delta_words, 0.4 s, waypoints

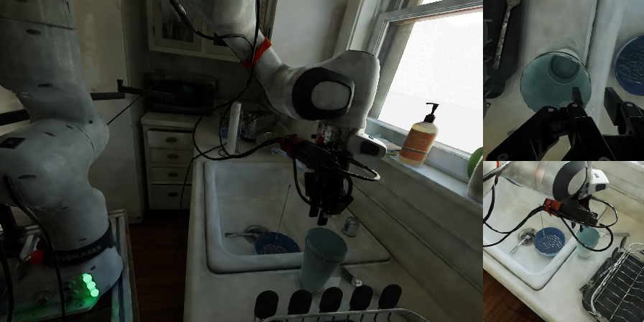R 220 309 401, 2 99 -12, -29 12 95, 30. Camera 490, 5 42 90, 99 -12 0

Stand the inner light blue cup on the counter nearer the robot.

R right 5 down 36 tipaway 1 tipright 1 open 1
